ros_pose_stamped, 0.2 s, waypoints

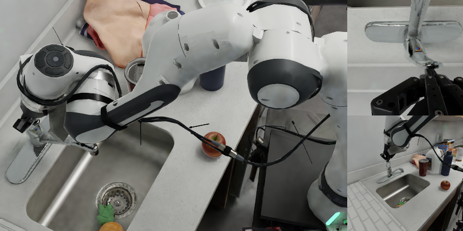R 776 27 167, 41 -12 -91, 27 96 0, 0. Camera 289 636 1252, 11 -53 -84, -98 -20 -1
pose: {position: {x: 0.7758, y: 0.0273, z: 0.1668}, orientation: {x: 0.130, y: 0.967, z: -0.031, w: 0.215}}
gripper: {position: 0.0005}

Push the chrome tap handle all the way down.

pose: {position: {x: 0.7410, y: 0.0340, z: 0.1571}, orientation: {x: 0.130, y: 0.968, z: -0.027, w: 0.211}}
gripper: {position: 0.0000}
